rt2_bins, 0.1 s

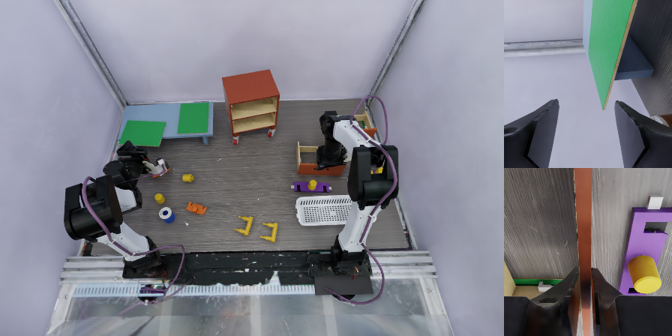R 349 -281 58, 0 -17 -98, -100 5 0, 8. L 395 419 128, 98 -4 -18, -18 -6 -98, 55. Camera -164 -24 929, 51 0 -86, -1 -100 -1

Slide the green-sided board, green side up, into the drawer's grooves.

0 128 128 128 128 128 128 255 131 127 123 128 130 128 97
